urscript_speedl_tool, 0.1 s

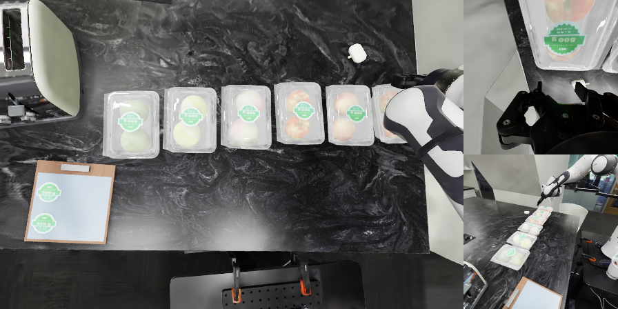R 550 586 291, 21 83 52, -98 20 7, 68. Camera 700, 11 99 13, 99 -11 0

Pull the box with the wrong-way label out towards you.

speedl(in_tool([0.004, 0.000, 0.002, 0.00, 0.00, 0.00]), a=5)
rq_move(57)
